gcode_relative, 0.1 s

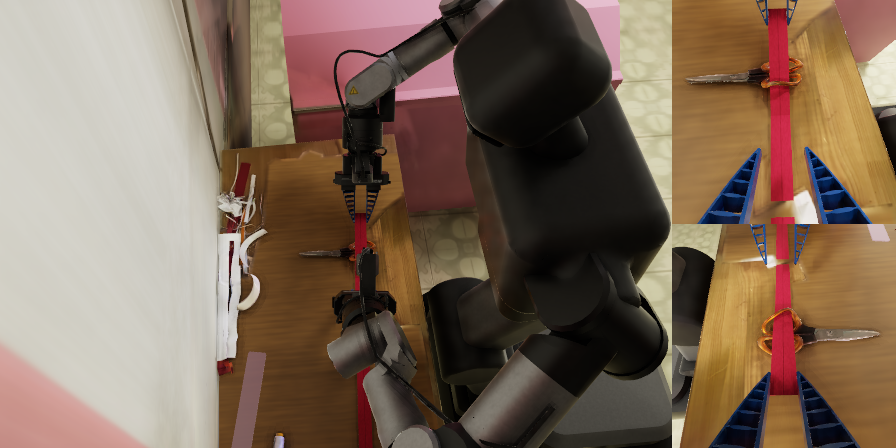R 226 -233 45, 6 71 -71, 100 -8 1, 25. L 238 -42 47, -6 -68 -74, -100 8 1, 42. Camera 340 468 1214, -4 -51 -86, -100 8 0

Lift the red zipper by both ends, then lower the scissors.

T1 G91 G1 X-1.0 Y-8.9 Z0.9 A0.2 B0.3 C0.1 S22.5
T2 G91 G1 X1.1 Y10.4 Z-0.6 A1.7 B-0.5 C0.0 S42.1
